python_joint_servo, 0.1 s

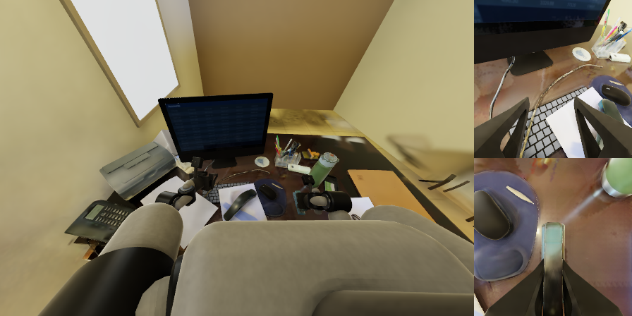R joints 38 19 15 -149 15 81 -1, 359 -257 86, 46 -2 -89, -5 -100 -1, 18. L joints 36 46 11 -142 42 31 -6, 453 177 164, 78 -42 -46, -36 -91 21, 57. Torso joints 709. Base. Camera 62 60 683, 70 -1 -72, -1 -100 1
right.servo_j([0.670, 0.329, 0.256, -2.606, 0.267, 1.409, -0.016])
right.gripper.move(0.018)
left.servo_j([0.620, 0.798, 0.193, -2.474, 0.730, 0.543, -0.111])
left.gripper.move(0.057)
torso.move(0.709)
base.move(0.000, 0.000, 0.000)

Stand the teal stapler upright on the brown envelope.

right.servo_j([0.671, 0.333, 0.277, -2.606, 0.274, 1.409, -0.015])
right.gripper.move(0.006)
left.servo_j([0.615, 0.798, 0.175, -2.473, 0.716, 0.535, -0.111])
left.gripper.move(0.059)
base.move(0.000, 0.000, 0.001)
